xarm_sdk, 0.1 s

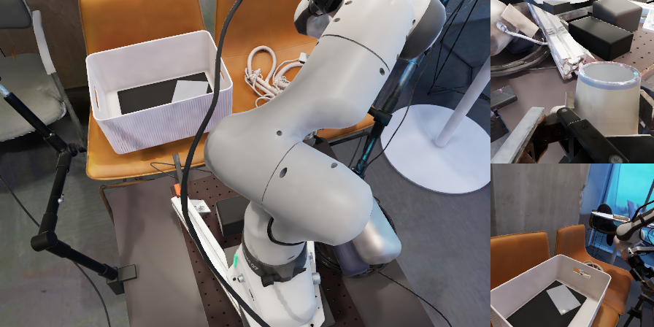R 327 -192 129, -75 56 -35, 60 80 0, 64. Camera -288 136 940, 56 -15 -81, -27 -96 0
arm.set_servo_cartesian([326.8, -192.5, 129.3, -179.7, -69.5, 142.9])
arm.set_gripper_position(622)

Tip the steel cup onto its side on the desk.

arm.set_servo_cartesian([314.1, -189.0, 137.9, -180.5, -56.1, 147.1])
arm.set_gripper_position(227)
